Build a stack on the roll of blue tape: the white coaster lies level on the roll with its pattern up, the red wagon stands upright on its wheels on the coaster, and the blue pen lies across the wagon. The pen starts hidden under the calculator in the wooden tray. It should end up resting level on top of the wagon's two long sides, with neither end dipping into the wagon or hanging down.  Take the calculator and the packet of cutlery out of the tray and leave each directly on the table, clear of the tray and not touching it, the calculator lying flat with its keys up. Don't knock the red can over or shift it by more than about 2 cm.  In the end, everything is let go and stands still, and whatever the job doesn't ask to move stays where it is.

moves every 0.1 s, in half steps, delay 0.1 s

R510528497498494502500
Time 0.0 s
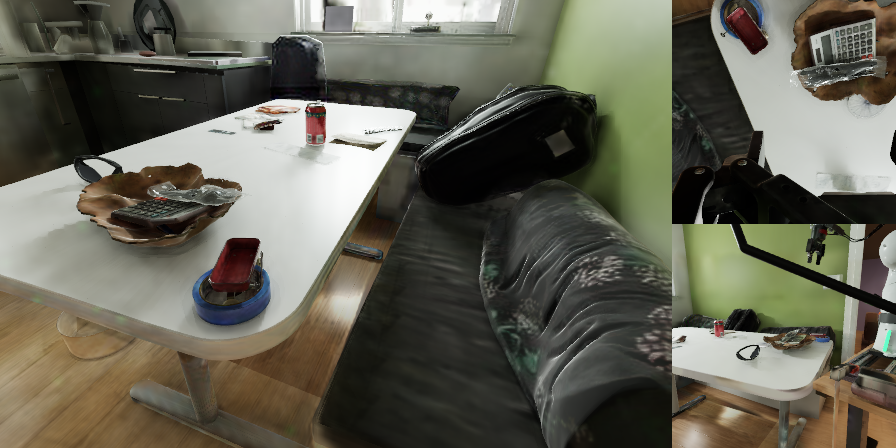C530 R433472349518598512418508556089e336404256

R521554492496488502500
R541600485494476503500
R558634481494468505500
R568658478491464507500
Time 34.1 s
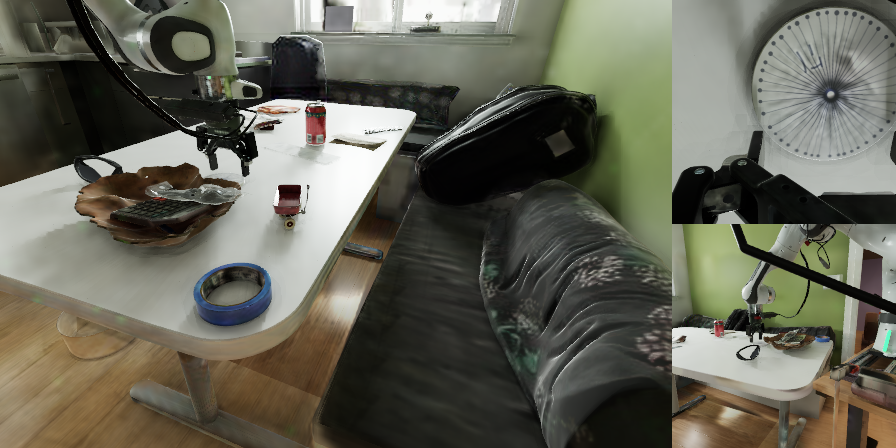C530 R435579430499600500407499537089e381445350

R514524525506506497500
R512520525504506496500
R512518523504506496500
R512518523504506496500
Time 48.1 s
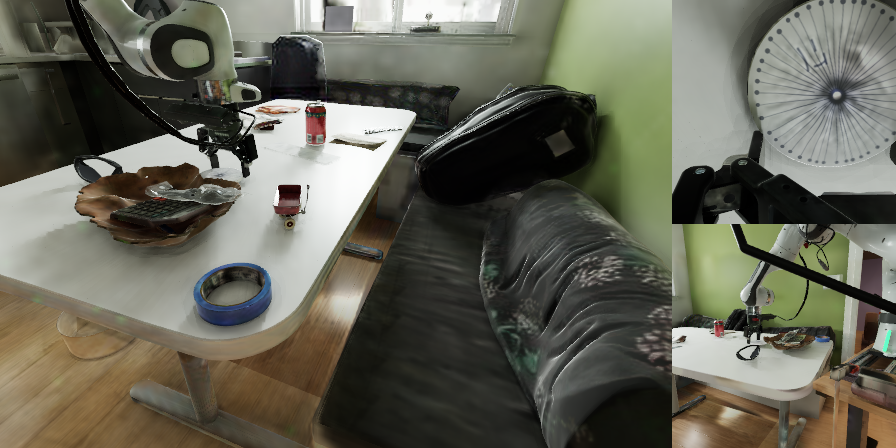C530 R434580435500600504408499539088e381447351

R524478520
R523482516
R523482516
R523482516
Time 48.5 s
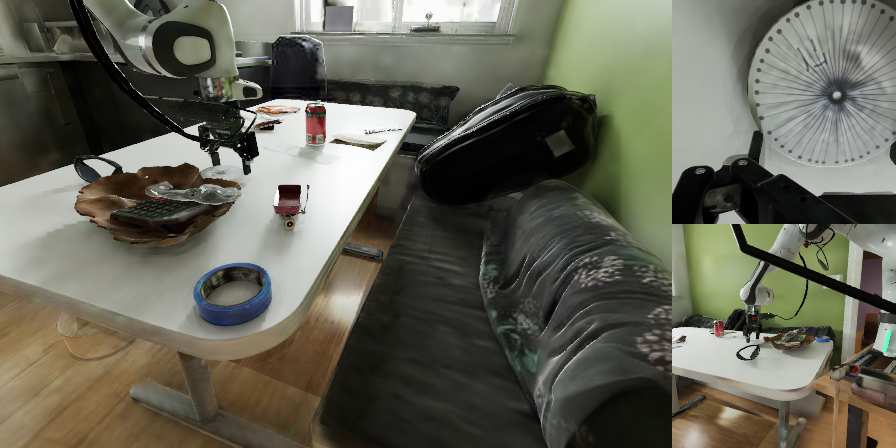C530 R434580435500600503408499539088e382447351

R523482518
R519484516
R511490513
R503496508
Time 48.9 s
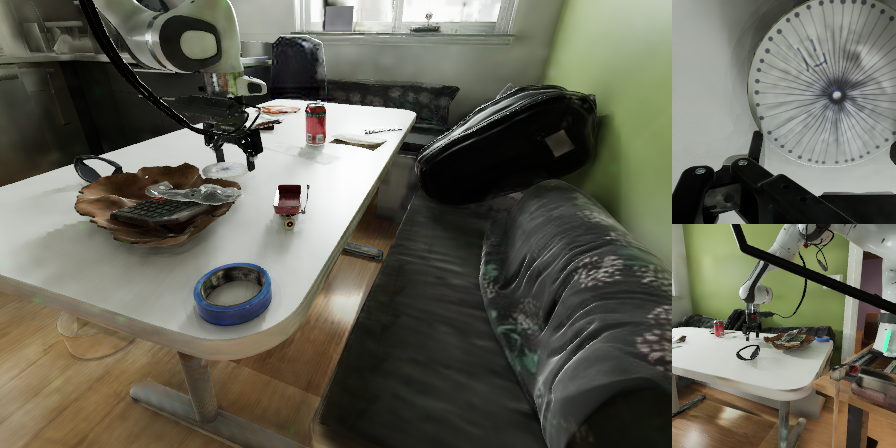C530 R437577437500600502409499541088e382448351

hold
hold
hold
hold
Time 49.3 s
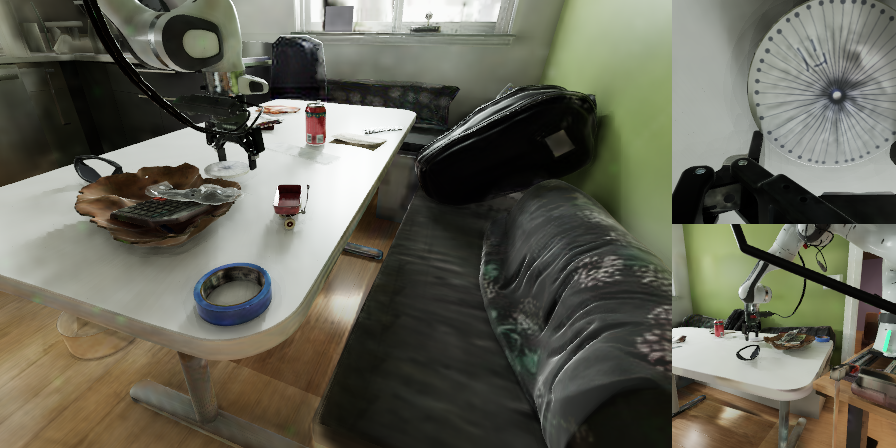C530 R438577437501600502409500541088e383449351

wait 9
R500480498
R500460498
R500438496500498500490
R499420492
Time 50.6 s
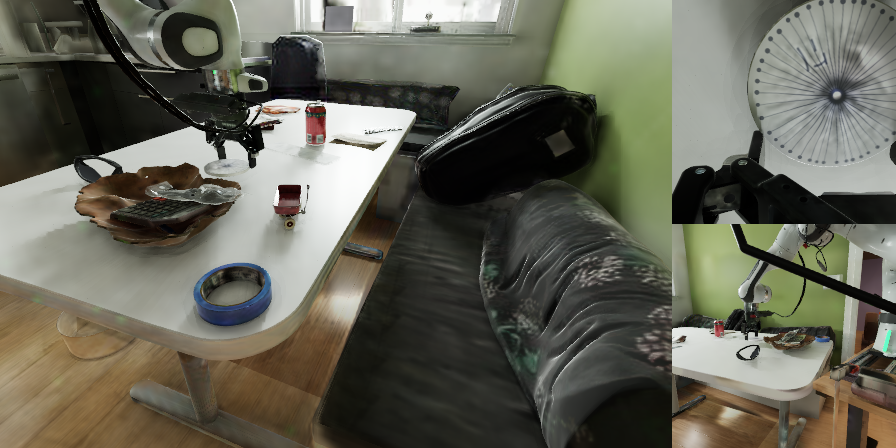C530 R437575438501600503408500540088e382447350

R501402470498492500490
R504392450496488500490
R509404414496484502490
R514420387496482502490
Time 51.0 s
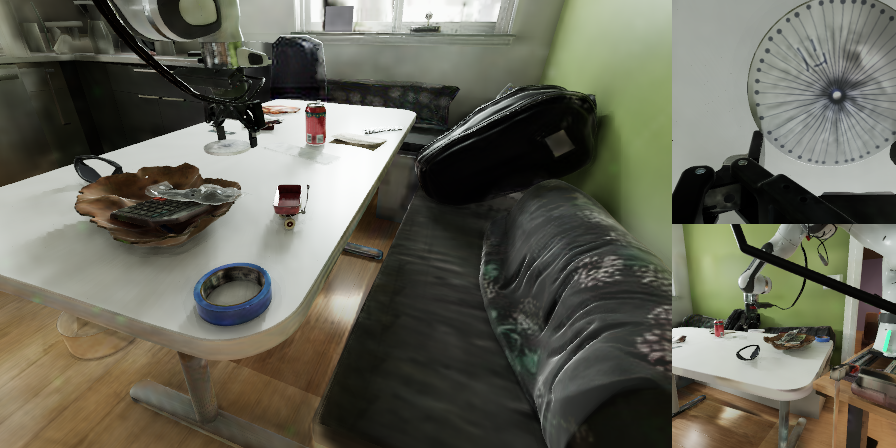C530 R440560437502600503407501537088e381438346

R516450365498480504490
R517472353498480504490
R521488353500482502490
R522494357502482500490
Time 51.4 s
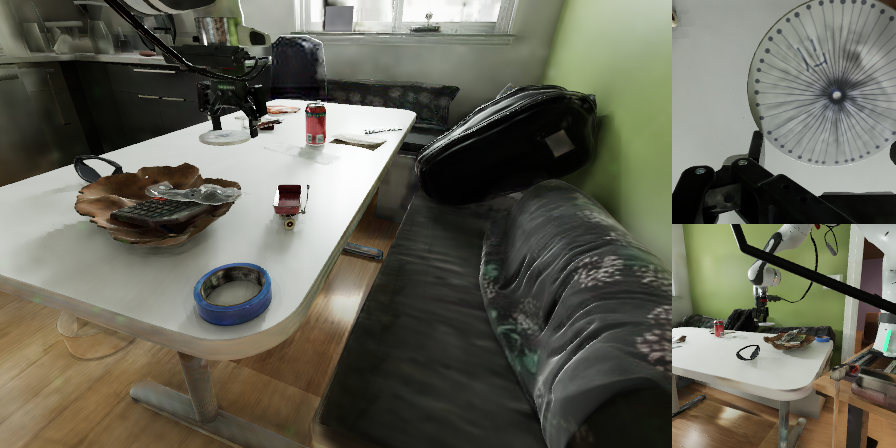C530 R444555419500600501405500530088e381428338

R522494361504482500490
R522492363504482498490
R521490365504482498490
R521488367504482498490
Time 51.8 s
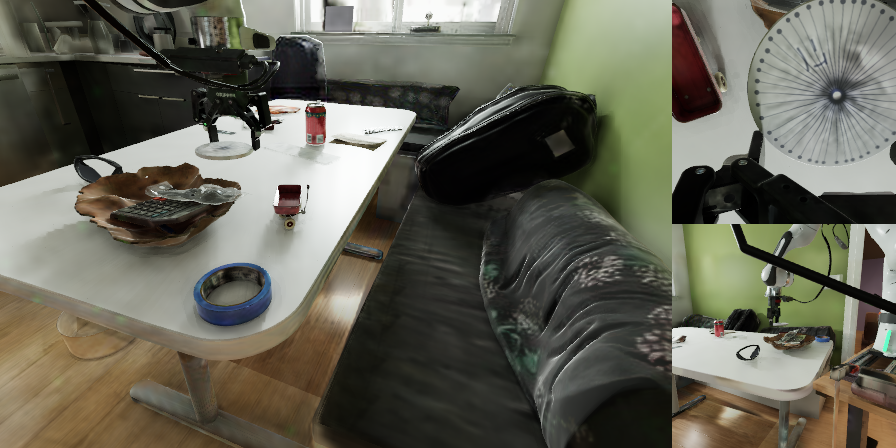C530 R449555399500600500403500524088e383420330

R523486367506480499490
R525486370506480499490
R525486370506482499490
R525488370506482499490
